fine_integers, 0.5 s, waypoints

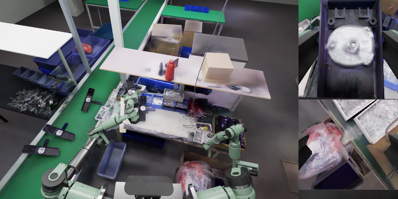R 407 -457 124, 27 0 -96, 62 -77 17, 75. L 725 145 309, 86 6 -51, 19 -96 21, 61. Camera -108 5 1244, 63 0 -77, 2 -100 2
40673,-45674,12415,28431,10354,3884,7540,72520,14485,30872,26158,4250,15134,6091

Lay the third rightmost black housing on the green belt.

40686,-45657,12441,28429,10361,3894,7540,79823,43764,26188,25417,12506,15864,4756
